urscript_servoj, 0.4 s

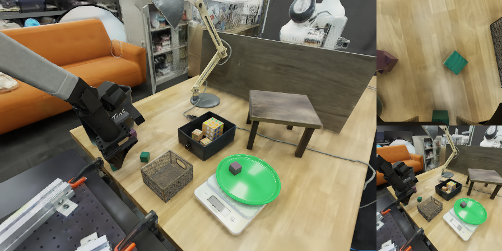R joints 9 116 66 -23 8 24, 365 53 27, 30 -9 -95, -27 -96 0, 58. Camera 188 -396 473, 62 52 -59, 64 -77 0
servoj([0.1592, 2.0202, 1.1435, -0.4069, 0.1348, 0.4111])
rq_move(56)

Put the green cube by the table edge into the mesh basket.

servoj([0.1551, 2.0226, 1.1141, -0.3901, 0.1344, 0.3899])
rq_move(58)
